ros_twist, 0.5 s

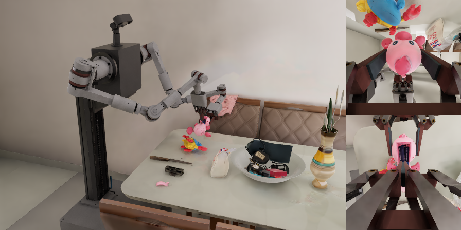R 463 172 212, 6 35 -93, 99 -16 1, 0. L 472 212 172, -15 -94 -29, 99 -16 1, 64. Camera 944 -1678 926, -32 88 -34, 94 34 0

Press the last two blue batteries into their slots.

right_twist: {linear: {x: 0.009, y: 0.031, z: -0.025}, angular: {x: 0.00, y: 0.01, z: 0.00}}
right_gripper: {position: 0.000}
left_twist: {linear: {x: 0.000, y: 0.000, z: -0.001}, angular: {x: 0.00, y: 0.00, z: 0.00}}
left_gripper: {position: 0.022}
